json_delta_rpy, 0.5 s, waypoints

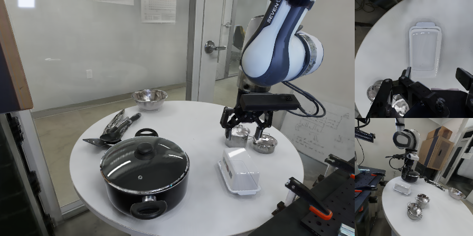R 392 52 154, 2 0 -100, 49 87 1, 81. Camera 33 541 504, 74 -51 -44, -56 -83 2

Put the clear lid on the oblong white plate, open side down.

{"arm": {"position": {"x": -4.6, "y": -0.9, "z": 11.0}, "rotation": {"roll": 0.1, "pitch": 0.9, "yaw": -0.1}}}
